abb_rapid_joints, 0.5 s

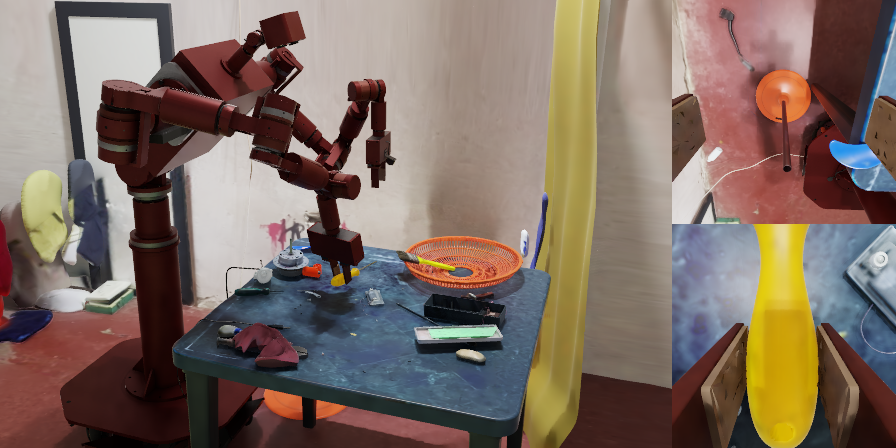R joints 34 98 -25 -65 87 49 6, 384 -36 50, 9 25 -96, 94 -33 1, 27. L joints 0 75 -66 -110 -44 139 -46, 343 419 180, 2 -1 -100, 4 -100 1, 74. Camera 960 -1679 830, -32 88 -34, 94 34 0
T_ROB_R: MoveAbsJ [34.2,97.8,-24.7,-65.2,86.5,49.1,6.2], vmax, fine, tool0;
T_ROB_R: g_MoveTo 27.4;
T_ROB_L: MoveAbsJ [0.3,74.7,-66.4,-110.4,-43.7,138.9,-46.4], vmax, fine, tool0;
T_ROB_L: g_MoveTo 73.9;

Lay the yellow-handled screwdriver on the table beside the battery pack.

T_ROB_R: MoveAbsJ [28.3,99.7,-17.7,-54.0,91.1,53.2,-24.6], vmax, fine, tool0;
T_ROB_R: g_MoveTo 15.9;
